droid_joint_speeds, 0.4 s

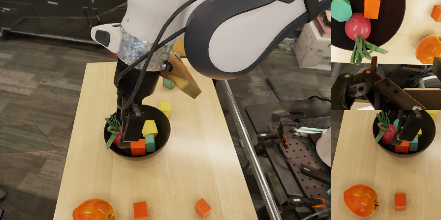R joints -10 8 12 -117 11 143 -14, 654 37 155, 32 15 -94, -14 98 11, 80. Camera 594 339 552, -7 -66 -75, -99 10 0

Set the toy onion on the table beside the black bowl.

[-0.10, -0.01, -0.02, -0.31, 0.42, 0.56, -0.61, 0.10]
